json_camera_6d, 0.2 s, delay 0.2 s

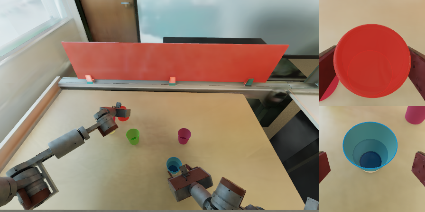R 90 302 708, -25 0 97, 93 -26 24, 84. L -241 32 982, 8 -2 100, 99 10 -8, 62. Base. Camera 831, 0 -68 -73
{"right": {"position": [0.090, 0.302, 0.708], "rotation": [-0.253, -0.965, -0.070, 0.933, -0.263, 0.245], "gripper": 0.084}, "left": {"position": [-0.241, 0.032, 0.982], "rotation": [0.096, -0.995, -0.026, 0.992, 0.097, -0.079], "gripper": 0.062}, "base": [0.000, 0.000, 0.000]}

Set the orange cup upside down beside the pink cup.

{"right": {"position": [0.079, 0.305, 0.752], "rotation": [-0.249, -0.966, -0.063, 0.932, -0.257, 0.254], "gripper": 0.084}, "left": {"position": [-0.242, 0.046, 0.994], "rotation": [0.092, -0.996, 0.007, 0.993, 0.092, -0.080], "gripper": 0.022}, "base": [0.000, 0.000, 0.000]}
